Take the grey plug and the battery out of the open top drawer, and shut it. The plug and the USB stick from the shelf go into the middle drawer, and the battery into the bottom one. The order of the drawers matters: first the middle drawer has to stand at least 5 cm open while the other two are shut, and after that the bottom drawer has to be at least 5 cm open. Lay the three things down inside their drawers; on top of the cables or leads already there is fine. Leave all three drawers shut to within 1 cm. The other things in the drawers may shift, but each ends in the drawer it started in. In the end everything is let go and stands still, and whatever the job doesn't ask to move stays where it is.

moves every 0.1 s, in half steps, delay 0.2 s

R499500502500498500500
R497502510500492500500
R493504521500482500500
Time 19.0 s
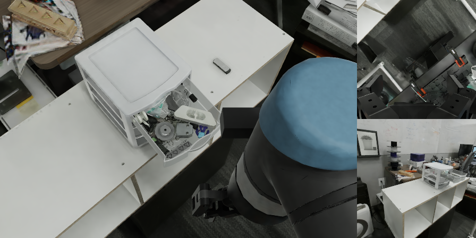C565 R523619272499600498600501501085

R488506534500472500500
R482510549500460500500
R475514564502448501500
R471518576502438501500
R465524586502428501500
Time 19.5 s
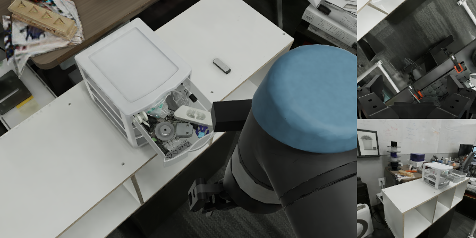C565 R522620276499600498599501512085

R462530596502420501500
R458536603502414501500
R455542608502410501500
R454546610502408501500
R453552609501406498500
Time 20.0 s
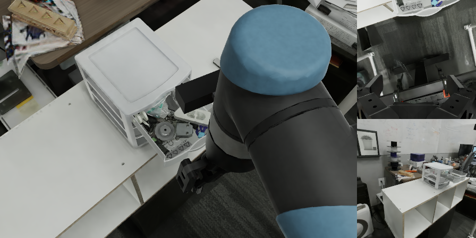C565 R517623289499600499588501548085

R453556609501406498500
R453560604501408498500
R455562601500412500500
R457562593500416500500
R460560583500422500500
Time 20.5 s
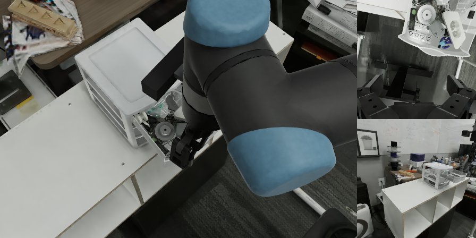C565 R510630306500600499556501583085

R465556574500430500500
R469550563500440500500
R474542550500452500500
R482532536500466500500
R488522521500478500500
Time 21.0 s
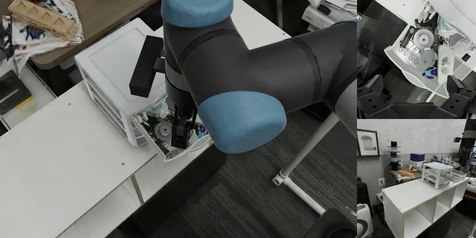C565 R504639318500600500520500598085

R493514512500488500500
R495508504500494500500
R496506503
R497504501
R498504499
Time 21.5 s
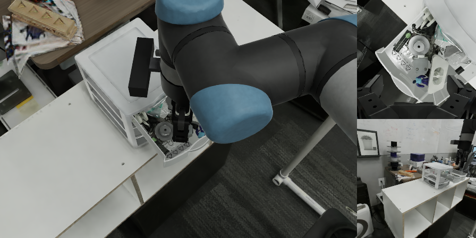C565 R503642322500600500508500600085

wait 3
R501514498500496500460
R501524498500494500460
R502536497500490500460
R502544497500488500490
R503548495500488500465
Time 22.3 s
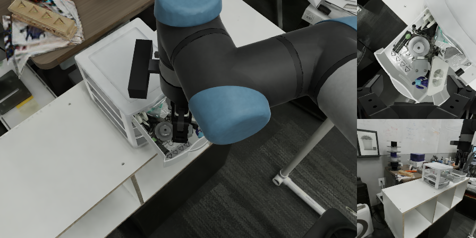C565 R502643322500600500507500600078

R503550495500488500479
R505542496500490500491
R504542497498492499491
R504542497
R504544497
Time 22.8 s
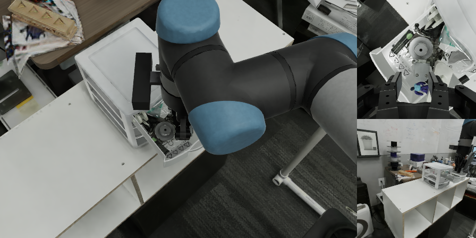C565 R502649322500600500500500600036

R504544497
R504542497
R503536499
R503526499
R503518499
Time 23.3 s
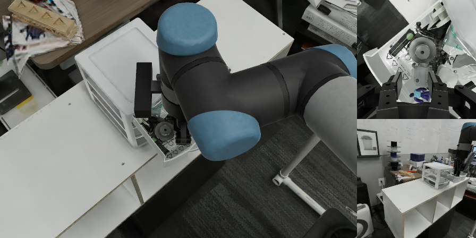C565 R502655322500600500498500600036

R503510504
R503506511
R504504514
R502500517
R503498520
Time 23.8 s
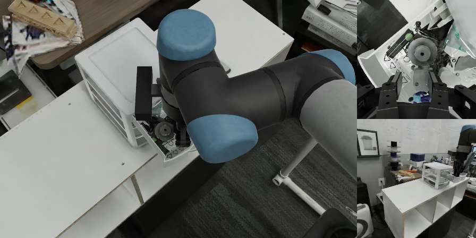C565 R502658322500600500498500600036

R502496522
R503496520
R503496515
R503496511
R504496509
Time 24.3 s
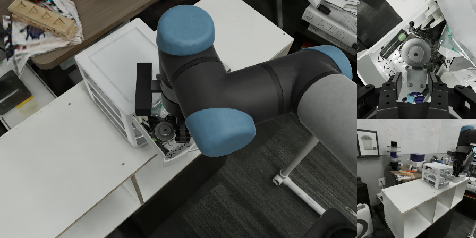C565 R502658324500600500498500600036

R503496502
R503498499
R503500495
R503500495
R503502495
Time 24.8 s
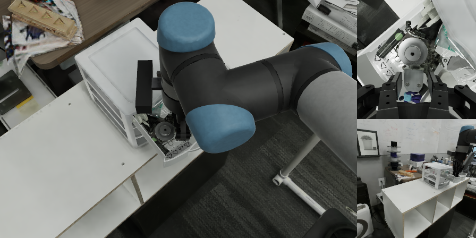C565 R502659325500600499498501600036

R502504497
R502504497
R502506497
R502508497
R502508497
R502508497
R502510497
R501510498
R501510498
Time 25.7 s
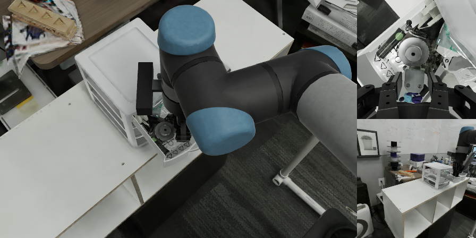C565 R502659325500600500498500600036

R501510498
R502510497
R502508497
R502508497
R502506497
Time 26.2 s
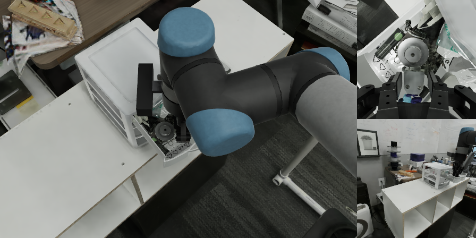C565 R502660325500600500498500600036

R502504497
R502504497
hold
hold
hold
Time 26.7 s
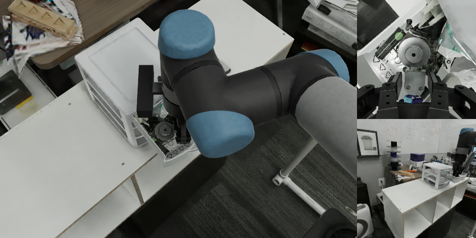C565 R503661325500600500499500600036

hold
hold
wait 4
R499496502502500501464
R499496502502500501464
R499496502502500501464
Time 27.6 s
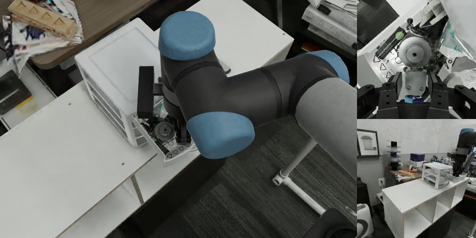C565 R503662325500600499499501600036

hold
R500500500500500500474
R498500499500500500474
R499490497500500500474
R499478497
R499466497
R498456499
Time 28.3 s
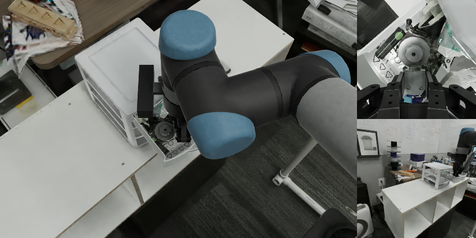C565 R503661325500600500499500600026

R499452502
R499448502
R499448502
R499454502
R497456505
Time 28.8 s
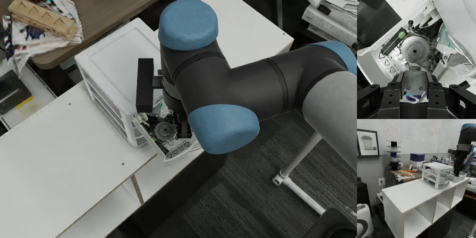C565 R503655325500600500499500600026

R494456510
R492454514
R491452516
R492460514
R491460516
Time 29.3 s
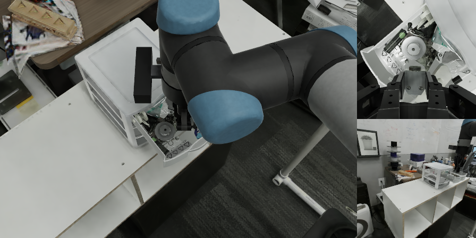C565 R502648326500600500499500600026

R491460516
R488458516
R488458516
R489466515
R492476509
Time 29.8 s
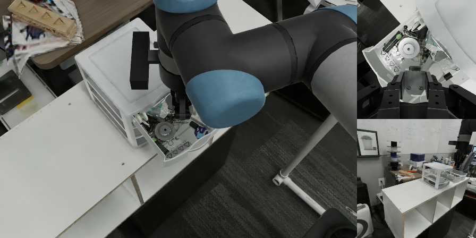C565 R502642328500600501499499600026

R494486506
R494494503
R495498502
R496500500
R496502500
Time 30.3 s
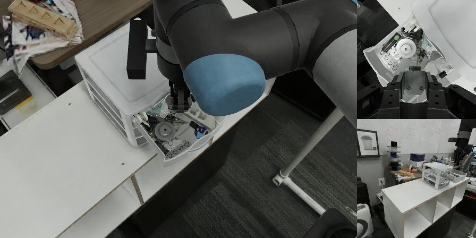C565 R501638329500600501499499600026

hold
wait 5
R493498517
R474494559
R447492610
R425496653
